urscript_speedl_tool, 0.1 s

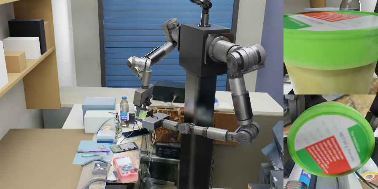R -5 768 1802, -14 99 8, -47 0 -88, 70. L -6 800 1802, -77 6 64, 64 1 77, 64. Camera 927, 0 34 94, 100 0 0

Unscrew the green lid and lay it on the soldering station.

speedl(in_tool([0.000, 0.000, 0.000, -0.10, -0.01, -0.73]), a=5) # right
rq_move(67) # right
speedl(in_tool([-0.004, 0.005, -0.002, 0.00, 0.00, 0.00]), a=5) # left
rq_move(83) # left
